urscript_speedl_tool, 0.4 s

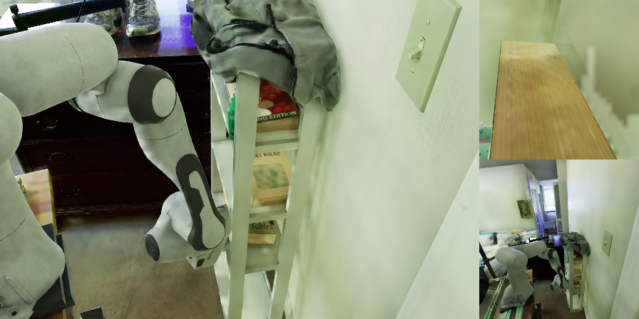R -17 971 780, 70 46 55, -37 89 -28, 47. Camera 622, 0 66 75, 100 0 0

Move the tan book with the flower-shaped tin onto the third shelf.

speedl(in_tool([-0.001, 0.002, 0.000, 0.00, -0.01, -0.01]), a=5)
rq_move(105)
